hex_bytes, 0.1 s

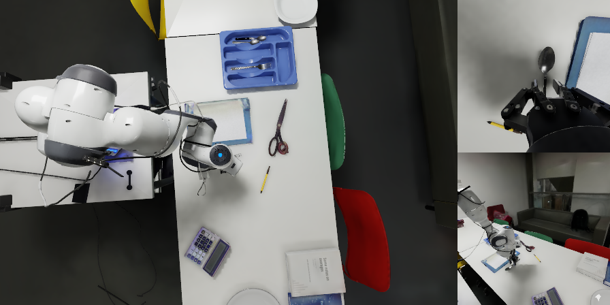R -30 1111 41, -1 100 0, -19 0 98, 44. Camera 1136, 1 100 6, 100 -1 0

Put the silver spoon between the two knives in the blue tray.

80080081880080080080C
